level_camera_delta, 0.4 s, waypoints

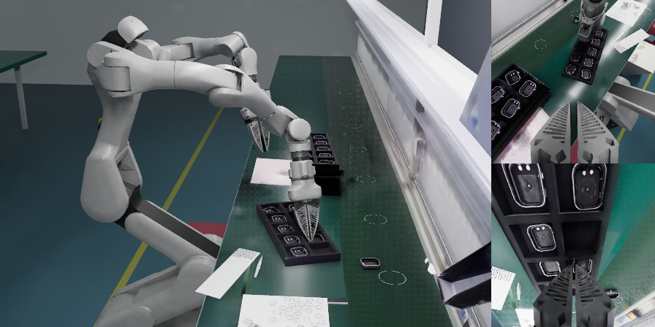R 201 842 1644, 11 92 -38, 98 -5 17, 2. L 63 679 2026, 20 93 -32, -84 0 -54, 13. Camera 870, 0 34 94, 100 0 0

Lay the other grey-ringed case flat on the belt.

R500482500500500500498 L500500500500500500502
